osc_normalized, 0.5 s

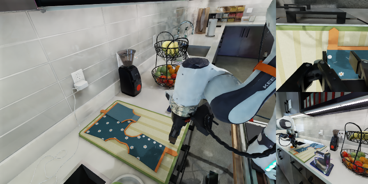R 369 149 117, 10 -1 -99, 4 100 0, 44. Camera 301 537 603, 43 -72 -54, -88 -47 -7

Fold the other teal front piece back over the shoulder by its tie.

[0.002, 0.012, -0.395, 0.011, -0.005, -0.023, 0.00]
